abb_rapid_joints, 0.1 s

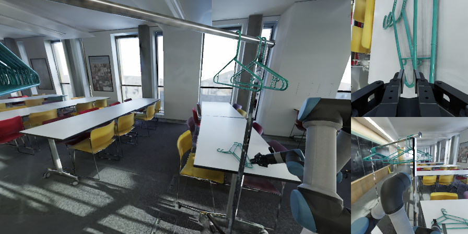R joints -238 -52 123 -167 -33 -8, 557 -249 51, 74 39 -54, -33 -49 -81, 16. Camera 25 695 681, 86 -42 -29, -43 -90 1
MoveAbsJ [-237.9,-52.1,122.6,-167.0,-33.2,-8.4], vmax, fine, tool0;
g_MoveTo 16.3;

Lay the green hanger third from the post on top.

MoveAbsJ [-244.5,-65.8,127.0,-148.5,-32.9,-18.7], vmax, fine, tool0;
g_MoveTo 30.5;
